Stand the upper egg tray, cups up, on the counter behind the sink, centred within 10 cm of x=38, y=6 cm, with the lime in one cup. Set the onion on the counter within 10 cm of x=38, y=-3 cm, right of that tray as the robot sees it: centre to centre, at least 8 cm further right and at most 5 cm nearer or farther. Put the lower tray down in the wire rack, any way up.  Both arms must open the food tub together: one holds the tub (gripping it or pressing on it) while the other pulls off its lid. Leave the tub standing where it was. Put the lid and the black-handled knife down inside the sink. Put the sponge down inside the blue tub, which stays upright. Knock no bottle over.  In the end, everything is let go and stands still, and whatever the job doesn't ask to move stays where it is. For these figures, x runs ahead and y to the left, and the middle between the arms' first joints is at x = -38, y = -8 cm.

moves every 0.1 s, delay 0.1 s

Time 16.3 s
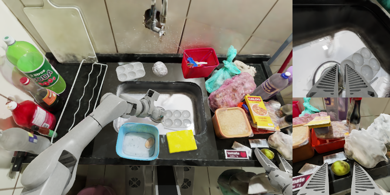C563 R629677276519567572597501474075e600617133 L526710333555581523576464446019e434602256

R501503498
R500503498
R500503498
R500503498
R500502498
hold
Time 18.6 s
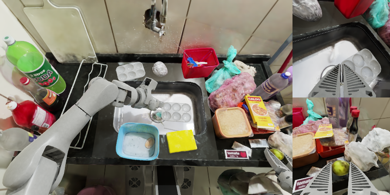C563 R628664274519568571597500474050e603618135 L522689337554581523576464446005e428594256

R500498501 L501498499
L501498499
hold
hold
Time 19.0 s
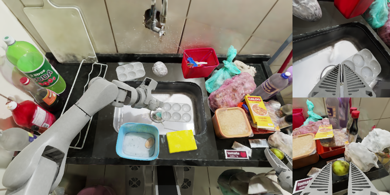C563 R628662275519566573597500475050e600614131 L521688336554581523576464446005e426593255

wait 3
R497488498505498499490 L490492502500499499500
R494476496510496498490 L480485505501498498500
R479469498513492498490 L465475508503496498500
R468464503515489497490 L456468509504495497500
R457475517511487499490 L447469509504494497500
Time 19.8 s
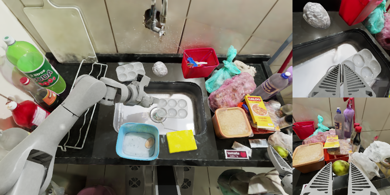C563 R620650276513551585599500485050e597607125 L510678340556578528577463448005e419590250

R450490528505487500490 L444470509504494497500
R446495539504486500490 L443476509502487498500
R446496542504485500490 L442480509501480499500
R447496542504485499490 L441490506499475501500
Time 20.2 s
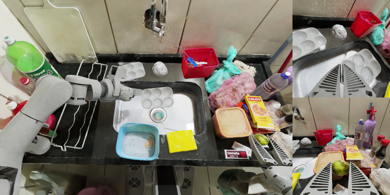C563 R597647291493545589600502506050e603613132 L486664345551574544586462465005e407584236

R446496542504486499490 L440495505498472502500
R446496543504486499490 L439498504498471503500e487503468
R448496543505486499490 L439498504498471502500e490506472
R448496543505486499490 L444504500497471501500
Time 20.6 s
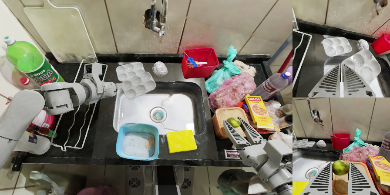C563 R577647305478541589597502523050e612625150 L464659349531575558593463499005e402583226

R449497543504487499490 L443502502497471501500
R449498543501491498490 L442497505498471501500
R449499542498495497490 L442494506499471501500
R450497544498497496490 L444493506499471501500
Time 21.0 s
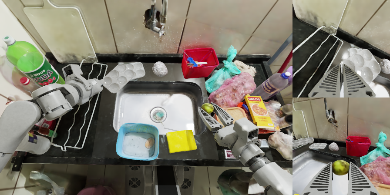C563 R554650320466542584593501536050e613635175 L440657352503577564586465538005e400582222

R451496545498497497490 L446492507499471501500
R450497545498497498490 L454497509500477500500
R449498544497498498490 L443486518503478502500e501466517
R448499543497498498490 L454494519504487501500
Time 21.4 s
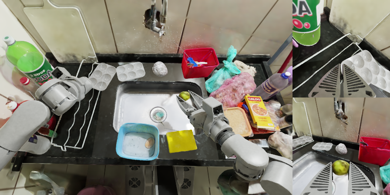C563 R534653336465548580592500540050e600641204 L421663352482580557569469566005e400577226

R445498542497497498490e463491562 L469502520504495500500
R447500542497497497490e466485559 L479518509
R448499543497497497490 L489523503
R446500541497497498490 L496521501
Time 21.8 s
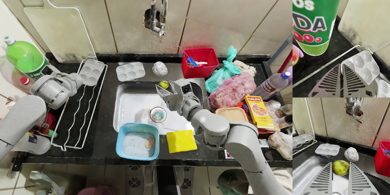C563 R509656353463555575590500545049e582636229 L412666357479578559566467567005e401575229

R446500541497497498490 L498519500
R444500540497496498490 L499512500
R444499541497497498490 L498505500
R450502538497497498490 L498502500
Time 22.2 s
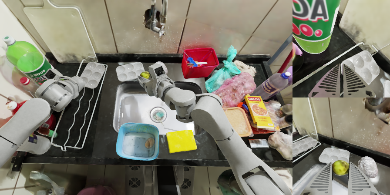C563 R490659366462560570588500548049e569626243 L412670357479578559566467567005e402576230

R454504533498497499490 L498502500
R471513524 L498502500
R484521516 L498502500
R494523508 L498502500
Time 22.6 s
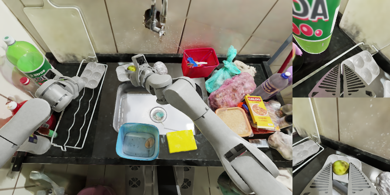C563 R477667376460562568587501550049e558616250 L412670357479578559566467567005e402577230

R497518504
R498515502
R499514501
R499508501
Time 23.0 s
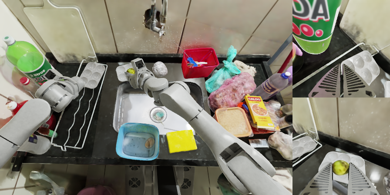C563 R476673377460561568587501550049e556615250 L412670357479578559566467567005e402577230

R500504500
R500501499
hold
hold
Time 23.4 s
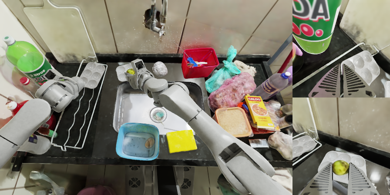C563 R476672377460561568587501550049e556615250 L412670357479578559566467568005e402577230

R501503499
R501503499
R501502499
hold
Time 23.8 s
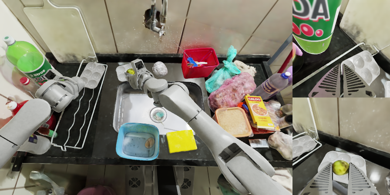C563 R476673377460561568587500550049e556615250 L412670357479578559566467568005e402577230

hold
hold
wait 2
R500500500500500500540 L500499500500500500519
R500500500500500500540 L500499500500500500519
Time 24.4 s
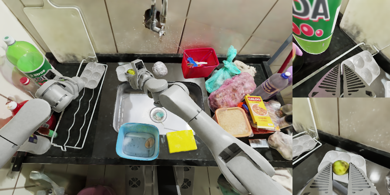C563 R476673377460561568587500550073e557617249 L412670357479578559566467568016e401576229

R504491492500500500540 L503490493500500500512
R509483484500500500536 L506481486
R517476476499500500526 L520476480500504498500
R522473469499500500510 L533477477499507495500
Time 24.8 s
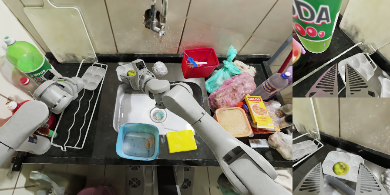C563 R479666371460561568586500550118e561621247 L416665352481578559567466566022e400573226

R533477465501503501500 L548485479498510493500
R542484462503506501500 L559493482498513491500
R549494459503507501500 L564496483498514489500
R551499457503507502500 L563496484498514490500
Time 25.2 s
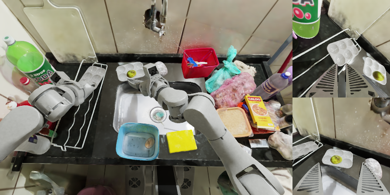C563 R495656358464557574590499544119e571632236 L438661345501581558572459556022e399569222

R554501458503507502500 L564495484498515490500e500509497
R554501458503508502500e535524451 L566495484498515489500e501514499
R554501458503508501500e535519449 L567510475495515489500
R555498460503508502500 L567504478496515489500
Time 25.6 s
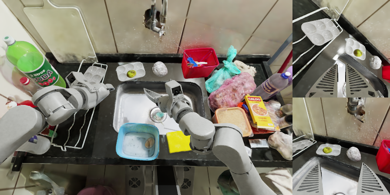C563 R520654340473551581594498533119e585642213 L468659337527581552576448540022e399573222

R554498458503508502500 L566496484498514489500
R552499457504508502500 L565494484498514489500e506525512
R550500455503507502500 L566494482497514489500e508528513
R549501452502507501500 L566501476496514490500
